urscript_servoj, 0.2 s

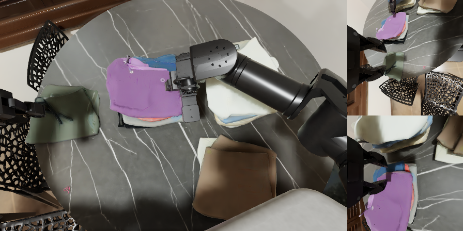R joints -76 -13 78 -62 53 -39 67, 595 -10 138, 40 2 -92, -4 100 1, 46. L joints -77 75 -60 -84 -20 -72 -74, 455 404 291, 26 -8 -96, -11 99 -11, 46. Camera 164 62 844, 41 -5 -91, -12 -99 0
servoj([-1.3203, -0.2210, 1.3539, -1.0843, 0.9202, -0.6762, 1.1685]) # right
rq_move(128) # right
servoj([-1.3375, 1.3044, -1.0522, -1.4660, -0.3573, -1.2641, -1.2838]) # left
rq_move(128) # left

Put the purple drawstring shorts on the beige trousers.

servoj([-1.3346, -0.2259, 1.4072, -1.0869, 0.8975, -0.6471, 1.1451]) # right
rq_move(129) # right
rq_move(129) # left
